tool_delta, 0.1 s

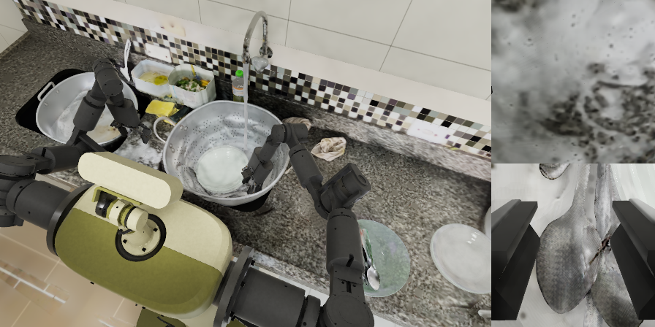R 11 1127 594, -26 96 -3, -41 -8 91, 34. L -417 1006 734, 0 100 -2, 94 -1 -35, 78. Camera 1088, 0 85 53, 100 0 0

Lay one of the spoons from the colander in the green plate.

R502500500500500500502 L500500500500500500500
